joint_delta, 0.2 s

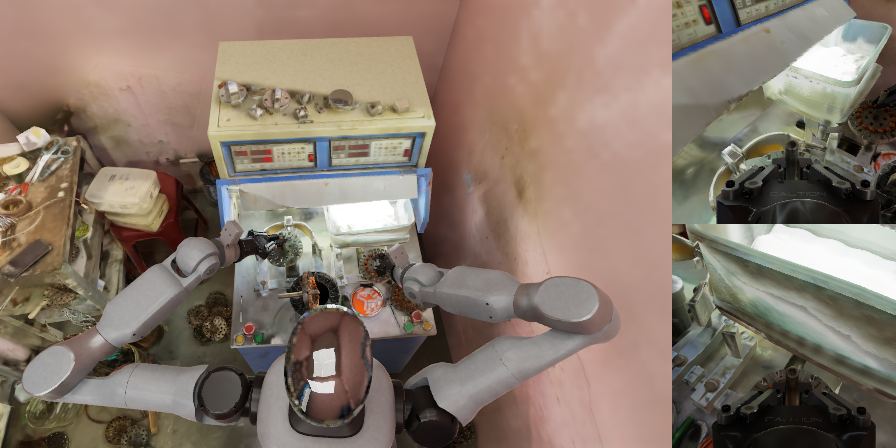R joints -93 -47 50 132 118 -5 20, 459 -117 139, 59 32 -74, 59 -80 13, 13. L joints 149 3 -127 -127 -89 42 7, 453 164 228, 55 -57 -61, -71 -70 0, 13. Camera -107 -6 1263, 52 2 -86, 6 -100 2

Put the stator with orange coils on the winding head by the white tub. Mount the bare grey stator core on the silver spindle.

R476492506489501515510487 L476525529515498498486487
